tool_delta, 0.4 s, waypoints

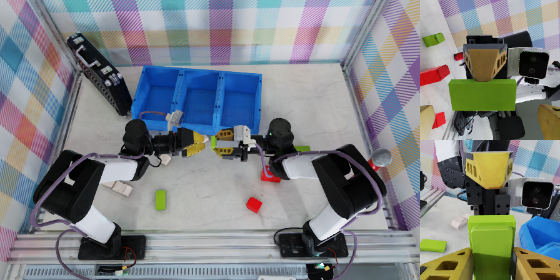R 4 757 421, -100 1 3, 3 -26 97, 31. L -43 751 422, 100 0 4, 1 -96 -27, 85. Camera 950, -2 87 50, 100 2 0

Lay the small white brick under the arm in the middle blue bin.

R476501434509465504469 L480481448527512488501
